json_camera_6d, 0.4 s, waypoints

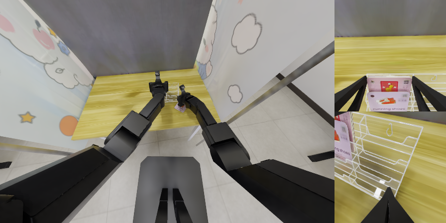R 83 -108 712, -42 -33 85, 86 -44 25, 0. L -60 -195 670, -8 -54 84, 100 -8 4, 78. Base. Camera 596, -1 -50 -86
{"right": {"position": [0.083, -0.108, 0.712], "rotation": [-0.290, -0.834, -0.469, 0.861, -0.441, 0.251], "gripper": 0.000}, "left": {"position": [-0.060, -0.195, 0.670], "rotation": [-0.043, -0.837, -0.546, 0.996, -0.079, 0.043], "gripper": 0.078}, "base": [0.000, 0.000, 0.000]}

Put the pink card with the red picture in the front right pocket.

{"right": {"position": [0.087, -0.101, 0.717], "rotation": [-0.295, -0.841, -0.453, 0.862, -0.439, 0.254], "gripper": 0.000}, "left": {"position": [-0.061, -0.196, 0.669], "rotation": [-0.044, -0.835, -0.549, 0.995, -0.084, 0.048], "gripper": 0.075}, "base": [0.000, 0.000, 0.000]}
